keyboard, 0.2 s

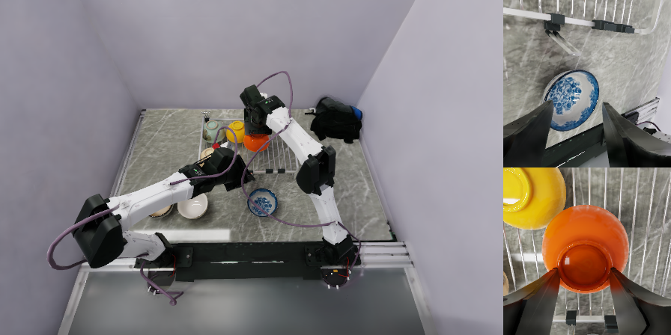R 36 700 586, -2 84 54, 100 -1 5, 55. L -7 708 365, 49 71 51, 78 -61 9, 54. Camera 855, 2 86 51, 100 -2 0

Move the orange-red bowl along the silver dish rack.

R> a9 r26 s16 k1 j11 x15 L> a12 r16 w22 q4 l11 x1
